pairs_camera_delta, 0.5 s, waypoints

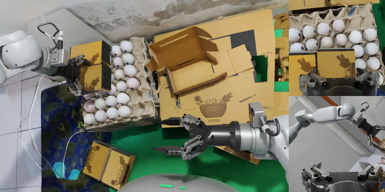R 31 95 585, -98 2 19, 15 -51 85, 97. L -190 -59 863, 42 18 89, 0 98 -20, 96. Camera 974, -39 -20 -90

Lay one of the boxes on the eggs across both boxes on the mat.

R: position x=+0 y=+0 z=+0 | L: position x=+2 y=+5 z=+2 rotation rx=-0.2 ry=-0.1 rz=+0.1 grip=+1
